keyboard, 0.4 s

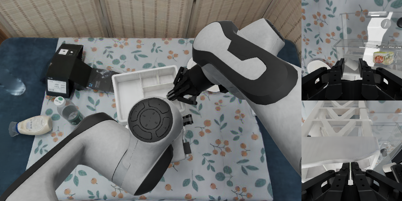R 65 634 289, -60 79 -10, 18 1 -98, 3. L 54 631 192, 17 95 26, -96 22 -15, 28. Camera 864, -1 92 39, 100 1 0

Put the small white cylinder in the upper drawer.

R> x3 L> f32 x28
